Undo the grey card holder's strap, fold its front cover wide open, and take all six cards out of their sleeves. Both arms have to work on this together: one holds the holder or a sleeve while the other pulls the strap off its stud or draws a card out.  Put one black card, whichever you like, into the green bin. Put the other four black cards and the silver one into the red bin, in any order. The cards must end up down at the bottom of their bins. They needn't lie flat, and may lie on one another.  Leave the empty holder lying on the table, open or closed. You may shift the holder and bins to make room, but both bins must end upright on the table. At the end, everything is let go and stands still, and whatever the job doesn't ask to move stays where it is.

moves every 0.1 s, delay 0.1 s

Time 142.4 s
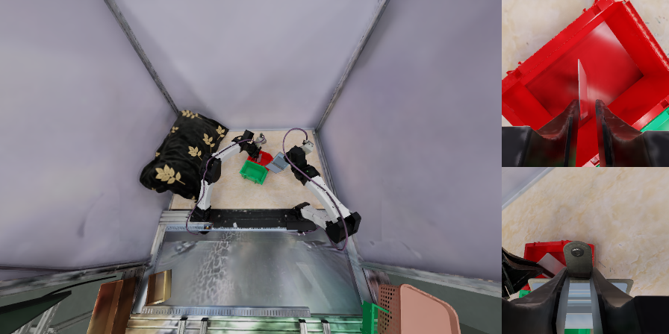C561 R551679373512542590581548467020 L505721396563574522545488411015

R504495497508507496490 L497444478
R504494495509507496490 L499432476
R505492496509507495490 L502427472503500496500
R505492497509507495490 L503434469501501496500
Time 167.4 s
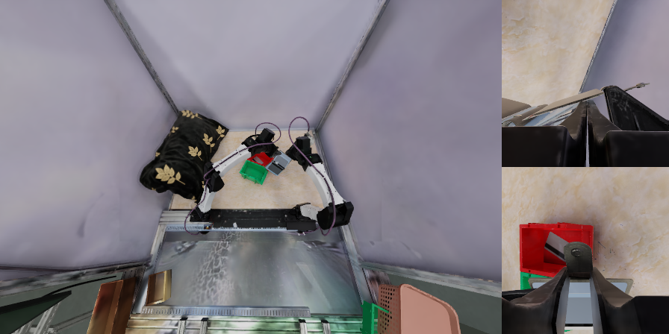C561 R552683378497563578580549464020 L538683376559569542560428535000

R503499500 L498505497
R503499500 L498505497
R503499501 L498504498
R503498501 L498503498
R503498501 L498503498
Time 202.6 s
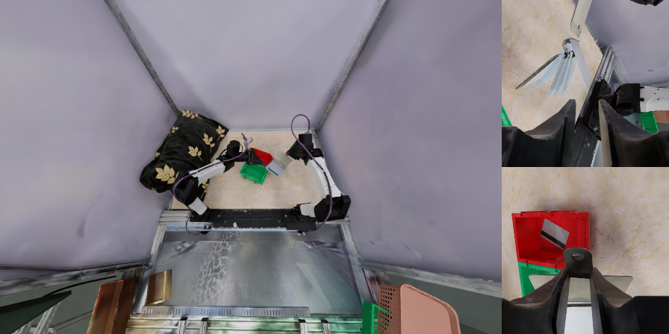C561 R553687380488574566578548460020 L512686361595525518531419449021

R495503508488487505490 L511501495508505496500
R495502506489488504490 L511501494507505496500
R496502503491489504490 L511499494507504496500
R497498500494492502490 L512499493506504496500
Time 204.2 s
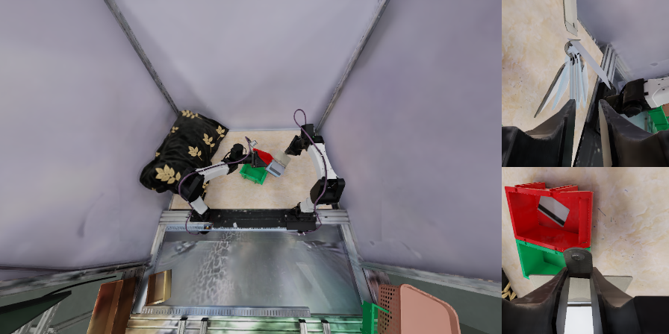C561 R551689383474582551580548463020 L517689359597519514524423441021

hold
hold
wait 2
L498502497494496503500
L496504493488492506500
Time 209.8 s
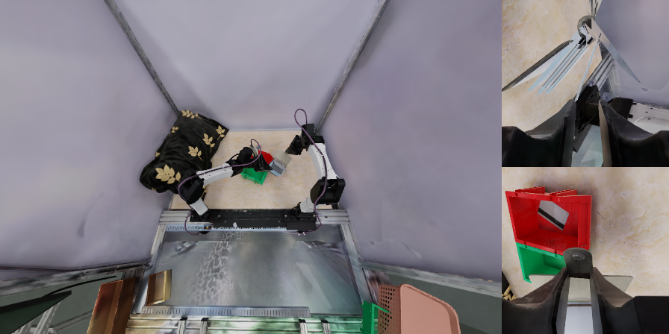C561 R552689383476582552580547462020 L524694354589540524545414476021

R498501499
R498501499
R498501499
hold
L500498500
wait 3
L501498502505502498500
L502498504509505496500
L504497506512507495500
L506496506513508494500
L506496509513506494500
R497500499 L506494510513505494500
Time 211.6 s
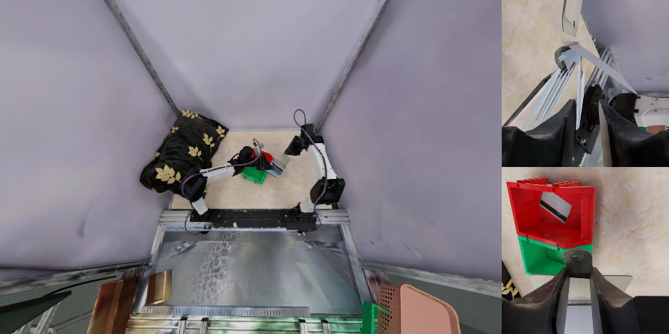C561 R549689381470582548579550464020 L527691355594529519535416458021

R513500509504503495490 L497503503
R514499510505503495490 L497505502
R512499510505503495490 L497506502
R511499509504503495490 L497506500
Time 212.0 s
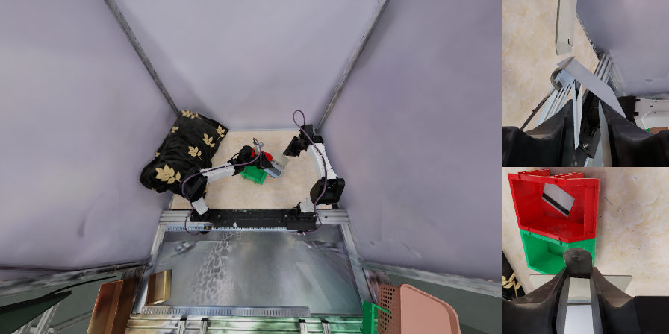C561 R549689381470582548578550463020 L527691356594528520534417456021

R509499507504502495490 L498505499
R506498505503501497490 L499504497
R504498503 L499503497
R501499501 L499504497
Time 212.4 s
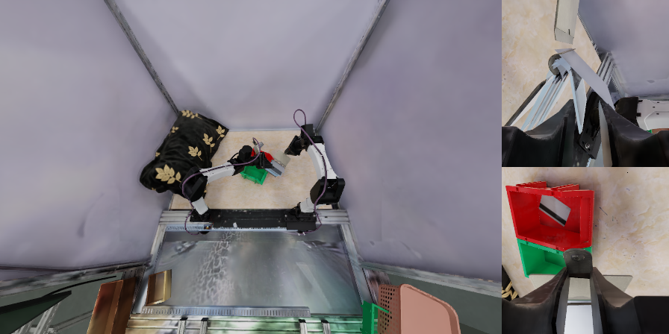C561 R551689383474582551579548463020 L527691357594528521535417456021

L499503497
R499499499 L499503497
R498499498 L499503497
R498500498 L499503497
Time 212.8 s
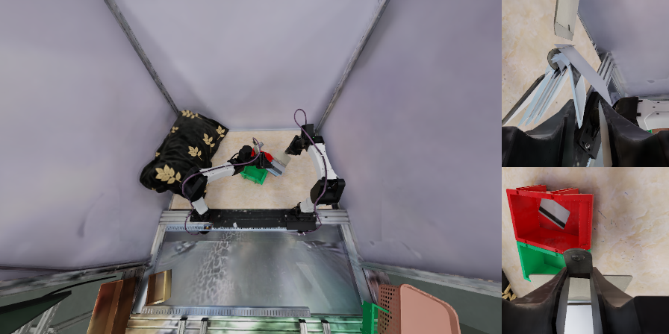C561 R552689383475582552580548464020 L527691357594528521535417456021

R498500498 L499503497
R499500498 L500501498
R499500499 L500501498
hold
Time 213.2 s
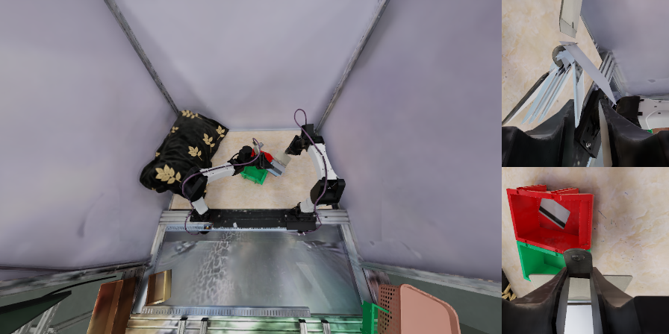C561 R552689383475581552580548464020 L527692356594529520535417456021

hold
hold
L505492498496498501506
L510484497493496503506
L515476501490494504505
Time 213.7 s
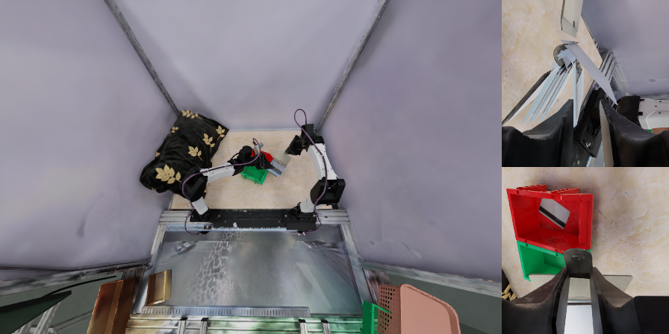C561 R551689383475581552580548464020 L526693356593531520537417459027

L520466506489492504500
L521469512488490504500
L520480517486489506500
L517494522484489508500
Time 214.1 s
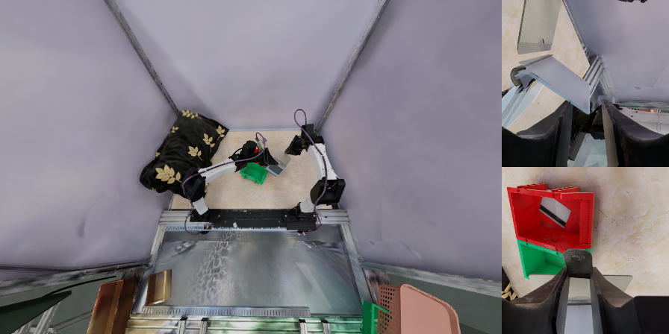C561 R551689383474581552580548464020 L533681358591534522540414467027

L516500525484489508500
L513503528485489508500
L511504530486489508500
L499498527489491506500
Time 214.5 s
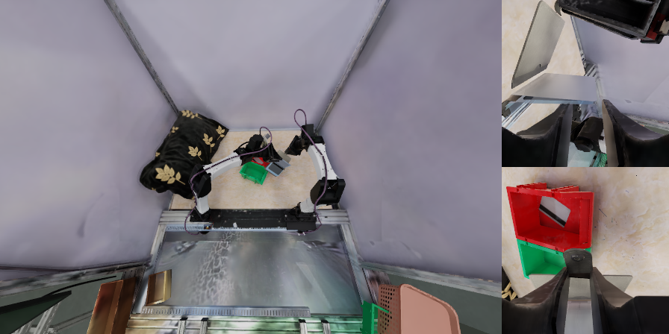C561 R551689383474582552580548464020 L539680364587543523547414482027

L487492523492493505500
L474489517495492503500
L470484513498491501500
L469487500502488500494
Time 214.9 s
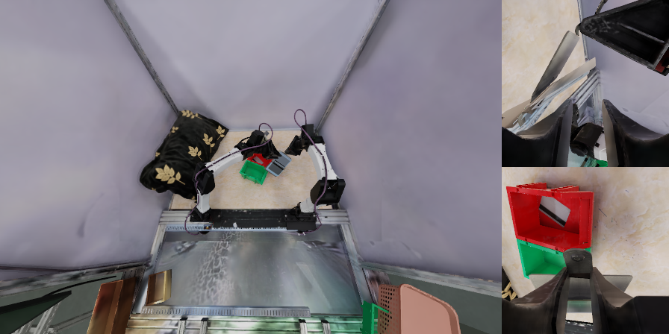C561 R551689383474582552580548464020 L535682371583549525552415491027

L470487490505485499494
L474486490507484497495
L482481497509484495493
L490482500510486494493
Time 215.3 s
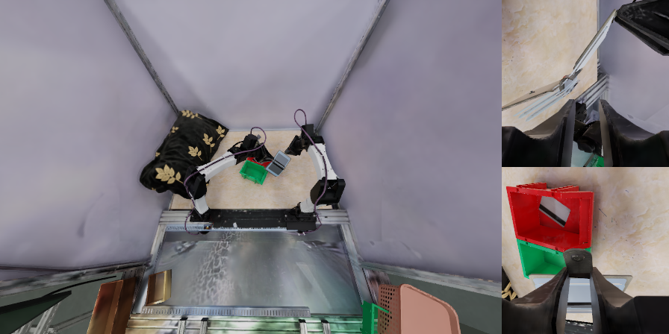C561 R551689383474582552580548464020 L524684366578552535556417497020

L494486501509487495495
L494486502508488495500
L495483503507489495500
L495482503507490494500
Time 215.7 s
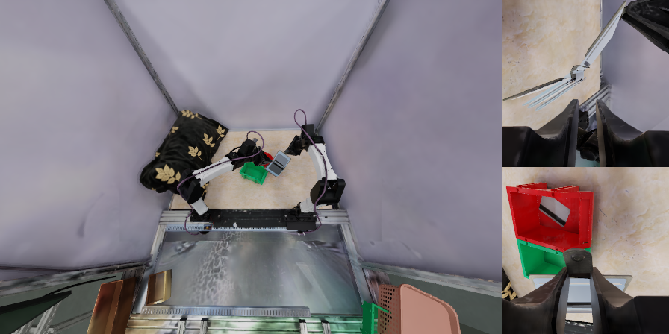C561 R551689383474582552580548464020 L522686363575551542557418499016

L495482503507490494500
L495483502507490495500
L497482503506492495500
L499481504506494495500
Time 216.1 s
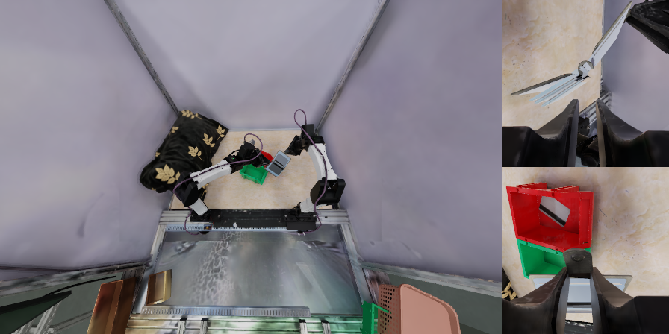C561 R551689383474582552580548464020 L520686362572550548557418500016

L500481506505495495500
L500482505505496495500
L501483504504496495500
L501483504504497495500
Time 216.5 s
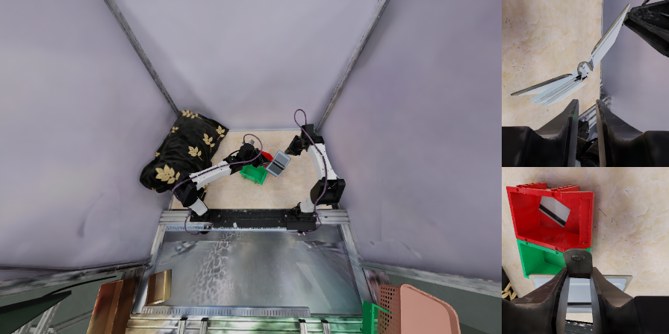C561 R551689383474582552580548464020 L520686363572549550556417500016

L501484503504497496500
L501488502503498497500
L500494501
hold
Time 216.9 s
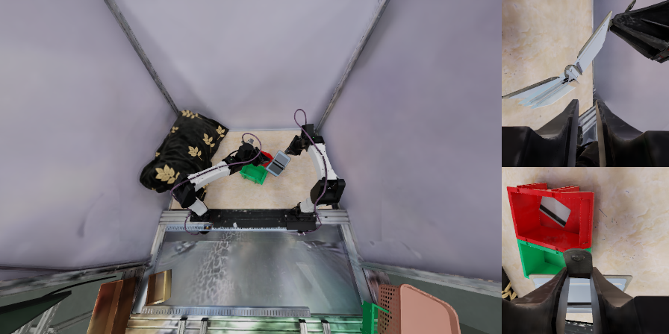C561 R551689383474582552580548464020 L520681364572544554553415498016

L500502501
L500503500
L500503500
L500503500
L500503500
L500503500
L500503500
L500503500
L500503500
R501496497505503497490 L500505498502506499500
R503491493510507495490 L499506496504511497500
R505486489515510493490 L499508495507515496495
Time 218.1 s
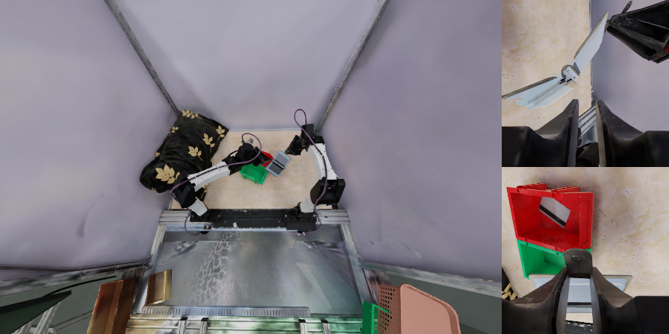C561 R552689383476581553580548463020 L520683363574543552553415496016

R505481484518512492490 L500504495510518495495
R505477486521513492490 L501498496512519493495
R506480489521514492490 L502496494513520493500
R507485491520515492490 L502498494514521494500
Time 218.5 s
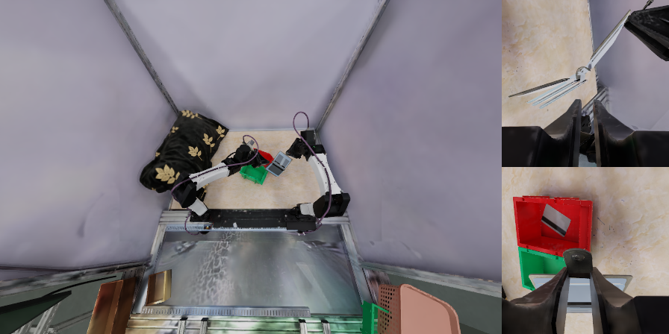C561 R552683376486572568581548466020 L519686361582538543548414484010

R508487491520515492490 L502501494514522495500
R508487491521516492490 L502504495514522495500
R508485490522517492490 L502508495513522496500
R508483491522517492490 L501511495513521497500
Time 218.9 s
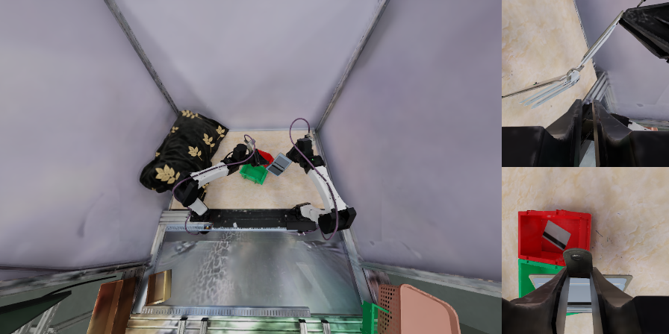C561 R551681371497561580582547467020 L519686360590530532540414467010

R508483493522518492490 L501510496514521497500
R508483499522516491490 L500509499514517496500
R506483503522515490490 L499510502514514495500
R505482506522513490490 L500511505514510494490
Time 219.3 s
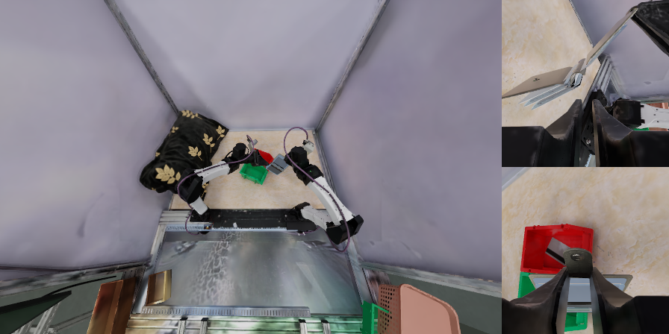C561 R549678368508545589583546469020 L519689360595525521532417454010

R504481506523512489490 L502511507515508493490
R503480505523511489490 L505511509515505491500
R503480503524510489490 L506510510516504490500
R503479502524510490490 L507509511516502490500
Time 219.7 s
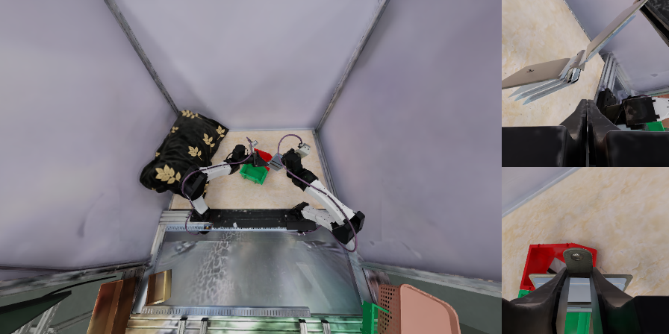C561 R545675369514528595587542475020 L520693362597517519525421444000

R503480501525509490490 L508506513517501490500
R506481500520509494490 L506501511514501492500
R507481499519508495490 L505500510513500492500
R507481498517507497490 L505501509512500493500
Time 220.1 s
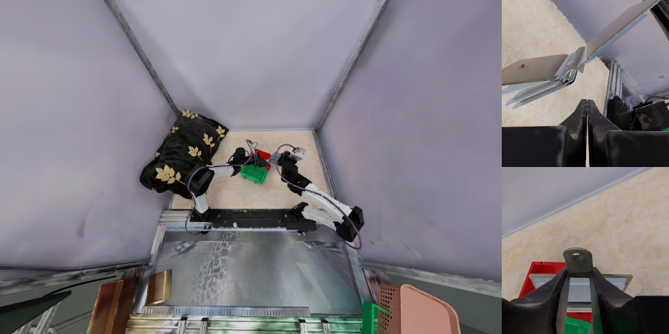C561 R543673370518509598590538479020 L523695365598508520519426435000

R504486497516506496490 L505503510511500494500
R504490497512505497490 L504505508509500496500
R503492497512505497490 L501504509510500496500
R502494497512504497490 L500501510512500495500
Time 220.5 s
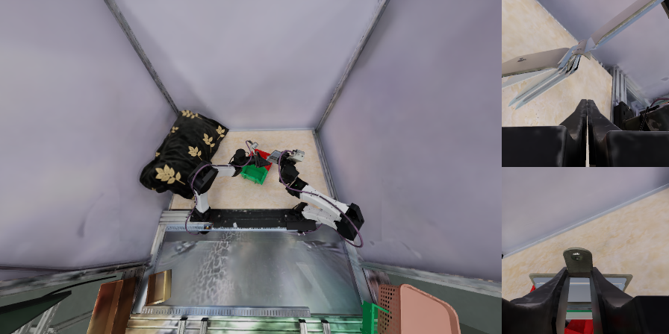C561 R543670370521496598591537482020 L524696366598502520515430430000

R500497495513503496490 L499502512514500495500
R500497495511503497490 L498504511512500496500
R503494495509502499490 L497502509509500497500
R505492495506502501490 L498499505507500498500
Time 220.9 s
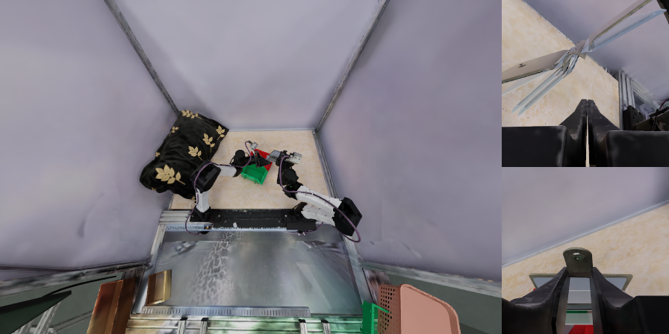C561 R542670370522487597593534484020 L524697369598496520513436425000

R506496495504502501490 L498499504505500499500
R505501496 L498502503504501499500
R504503496 L498503503
R502505497 L498504503
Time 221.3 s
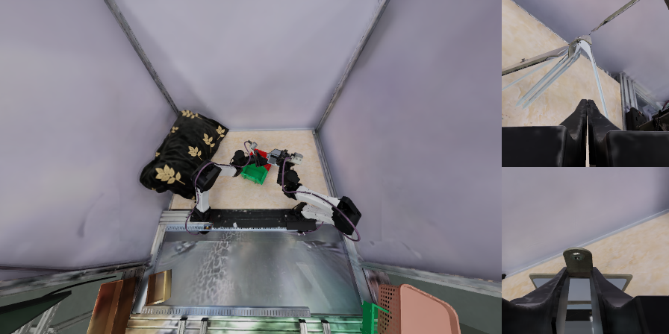C561 R543668369523484596592536484020 L524696369598494520512438422000

R501504498 L499503502
R500502498
hold
hold
